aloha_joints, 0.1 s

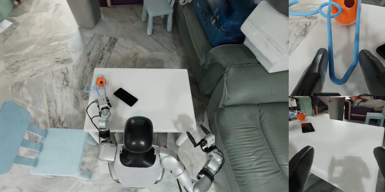R joints 37 -42 -53 -6 62 -1 71, 166 -303 573, 85 53 -3, 53 -85 -1, 78. L joints -29 14 17 -23 -24 60 27, 366 254 489, 86 34 -38, 36 -93 -1, 41. Camera -141 -17 1464, 49 0 -87, 5 -100 2
[-0.510, 0.236, 0.292, -0.404, -0.425, 1.046, 0.465, 0.52, 0.651, -0.741, -0.920, -0.110, 1.089, -0.014, 1.231, 1.00]

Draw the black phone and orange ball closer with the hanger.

[-0.403, 0.202, 0.298, -0.545, -0.448, 1.100, 0.487, 0.00, 0.651, -0.741, -0.920, -0.110, 1.089, -0.014, 1.231, 1.00]
